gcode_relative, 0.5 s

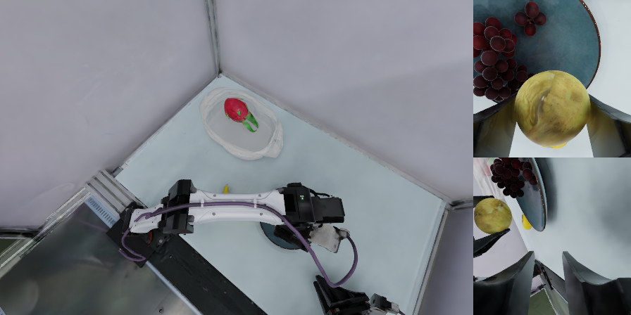R 217 -258 78, 59 63 -51, -36 -36 -86, 34. L 299 -88 107, 6 -30 -95, -99 -14 -2, 73. Camera 149 1 751, 33 25 -91, 60 -80 0

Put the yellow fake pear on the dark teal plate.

T1 G91 G1 X0.0 Y0.0 Z0.0 A0.0 B0.0 C0.0 S34.1
T2 G91 G1 X-4.3 Y-6.9 Z-36.4 A0.0 B0.3 C-0.7 S32.7
